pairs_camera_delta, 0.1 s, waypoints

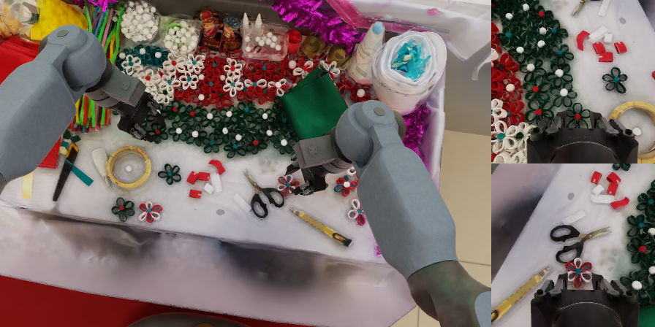R 97 43 1032, -33 32 89, -27 -93 24, 37. L -189 -66 1055, 31 37 88, -44 87 -21, 37. Camera 1029, 0 -24 -97

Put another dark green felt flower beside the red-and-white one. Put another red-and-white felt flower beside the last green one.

R: position x=-4 y=-6 z=-25 rotation rx=+0.1 ry=+0.2 rz=+0.4 grip=-5 | L: position x=+3 y=-1 z=-24 rotation rx=-0.4 ry=+0.3 rz=+0.4 grip=-5
